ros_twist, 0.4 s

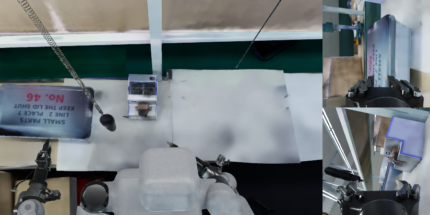R 209 -49 120, 56 81 18, 30 0 -95, 87. L 224 447 142, 93 -8 -36, -36 1 -93, 27. Camera -7 -13 1654, 24 -1 -97, -2 -100 0

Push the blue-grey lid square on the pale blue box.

right_twist: {linear: {x: 0.000, y: 0.000, z: 0.000}, angular: {x: 0.00, y: 0.00, z: 0.00}}
right_gripper: {position: 0.088}
left_twist: {linear: {x: -0.023, y: 0.001, z: 0.009}, angular: {x: 0.00, y: 0.00, z: 0.00}}
left_gripper: {position: 0.088}
